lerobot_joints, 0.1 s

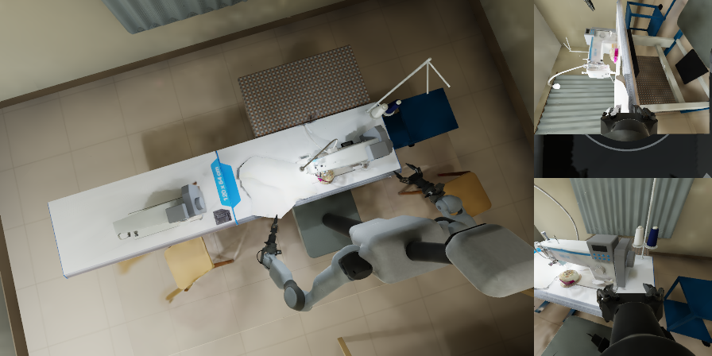R joints 44 -62 -107 138 40 -19 -16, 296 -335 192, 79 21 -58, 25 -97 0, 89. L joints 105 -40 -28 -61 74 -26 -69, 220 464 12, 86 -48 -18, -16 9 -98, 37. Camera 373 484 1447, 8 -2 -100, -30 -96 0
{"right_j1.pos": 43.8, "right_j2.pos": -62.0, "right_j3.pos": -107.4, "right_j4.pos": 137.5, "right_j5.pos": 40.3, "right_j6.pos": -19.1, "right_j7.pos": -16.4, "right_grip.pos": 100, "left_j1.pos": 105.3, "left_j2.pos": -40.2, "left_j3.pos": -27.8, "left_j4.pos": -61.4, "left_j5.pos": 74.1, "left_j6.pos": -25.8, "left_j7.pos": -69.0, "left_grip.pos": 41}

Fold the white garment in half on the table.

{"right_j1.pos": 43.8, "right_j2.pos": -62.0, "right_j3.pos": -107.4, "right_j4.pos": 137.5, "right_j5.pos": 40.3, "right_j6.pos": -19.1, "right_j7.pos": -16.4, "right_grip.pos": 100, "left_j1.pos": 105.2, "left_j2.pos": -40.2, "left_j3.pos": -28.0, "left_j4.pos": -61.9, "left_j5.pos": 73.8, "left_j6.pos": -25.8, "left_j7.pos": -68.4, "left_grip.pos": 40}
